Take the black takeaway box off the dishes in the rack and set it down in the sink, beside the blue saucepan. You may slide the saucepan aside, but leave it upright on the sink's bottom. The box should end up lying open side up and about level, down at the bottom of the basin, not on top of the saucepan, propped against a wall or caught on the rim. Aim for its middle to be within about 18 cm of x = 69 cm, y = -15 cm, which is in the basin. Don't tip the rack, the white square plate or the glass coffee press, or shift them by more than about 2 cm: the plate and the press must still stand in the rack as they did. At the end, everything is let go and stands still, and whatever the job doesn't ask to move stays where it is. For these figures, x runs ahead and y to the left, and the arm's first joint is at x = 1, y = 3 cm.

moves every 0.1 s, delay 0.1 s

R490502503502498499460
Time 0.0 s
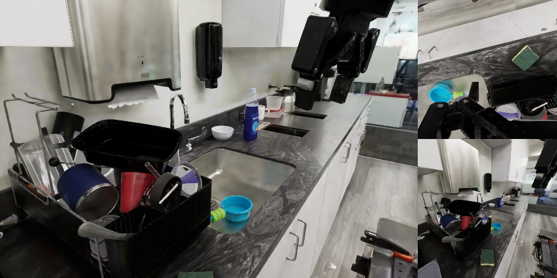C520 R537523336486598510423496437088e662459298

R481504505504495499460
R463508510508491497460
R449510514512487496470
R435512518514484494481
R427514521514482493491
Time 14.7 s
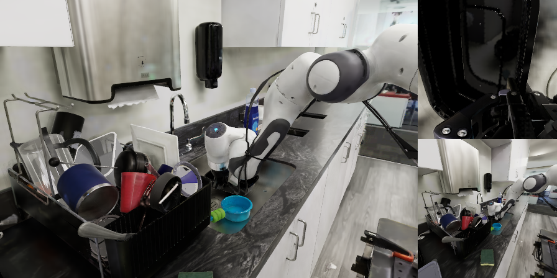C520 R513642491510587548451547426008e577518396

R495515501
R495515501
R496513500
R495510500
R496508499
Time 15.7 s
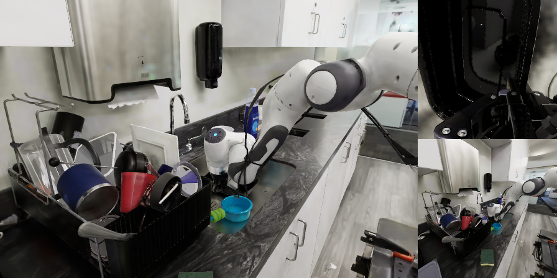C520 R513646492510586550451548427008e576523395

R498507497
R499506497
R499506496499500501522
R499507496499500501522
R500506496499500501521
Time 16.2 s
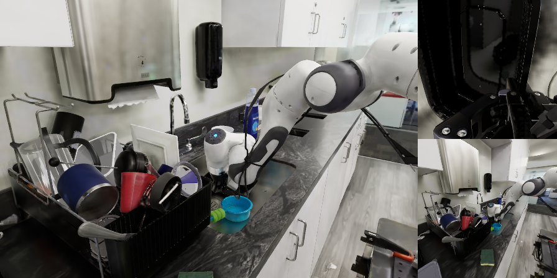C520 R512646492509586551451548427014e576523395

R500502499499500500511
R500497502
R500494503
R501495502
R502497500
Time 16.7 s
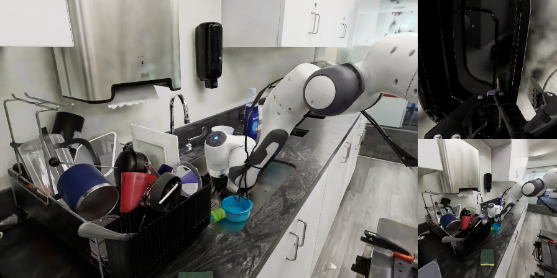C520 R512648491508586550450547427030e576525395

R502498499
R503498499
R503498499
R503498499
R502489494
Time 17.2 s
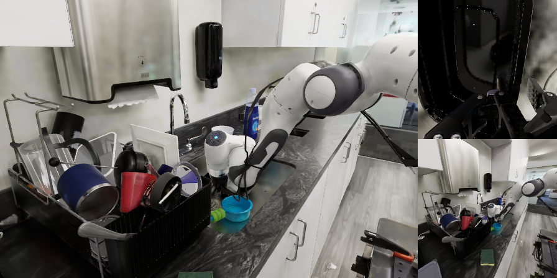C520 R512648492508586550450547427030e576524395

R501480489
R500468481
R500459473
R505449468499502498500
R510443466498503497500
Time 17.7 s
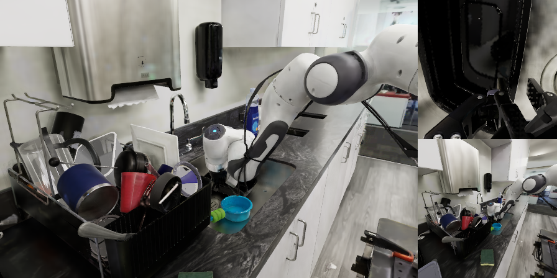C520 R510640489507586550451547426030e575516394

R521435467497505494500
R528430467495506493500
R530429468494506492500
R531431468493506491500
R527443472493504493500
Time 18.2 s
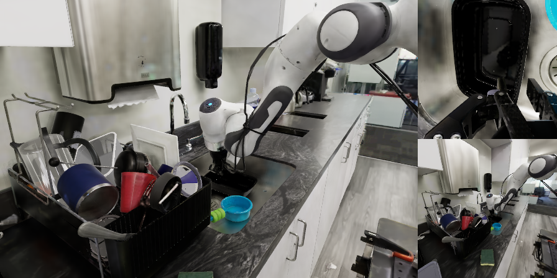C520 R514617482516587547450548428030e577495389

R523454476494503494500
R517474482496502497500
R511488487497501498500
R507498491
R504501493
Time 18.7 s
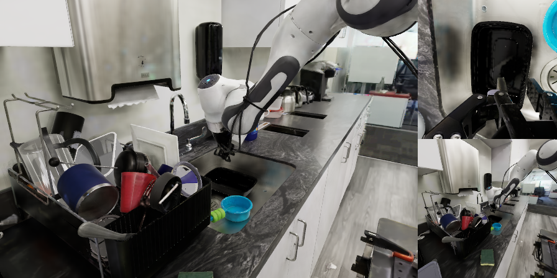C520 R520603477524588542450548428030e581482384

R502501495
R500499496
R500498497
R500497499
R501498499
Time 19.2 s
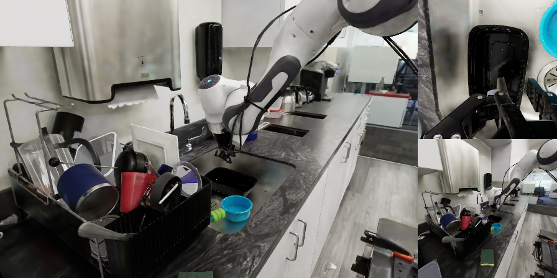C520 R521603476524588540450547427030e581482384

hold
hold
hold
hold
hold
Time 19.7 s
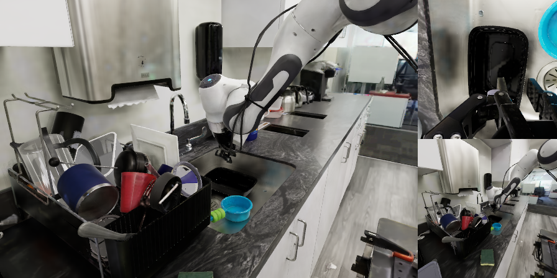C520 R521603475524588540450547427030e582481384

hold
hold
hold
hold
hold
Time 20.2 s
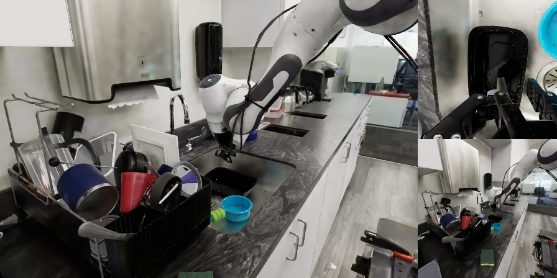C520 R521603475524588540450547427030e582481384

hold
hold
hold
hold
hold
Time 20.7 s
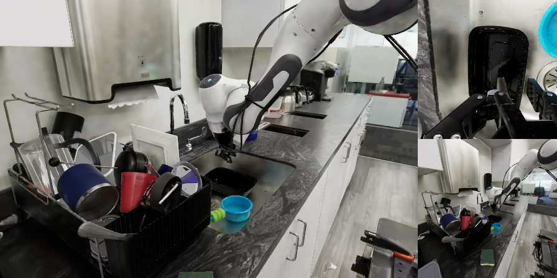C520 R521603475524588540451547427030e582481384

done
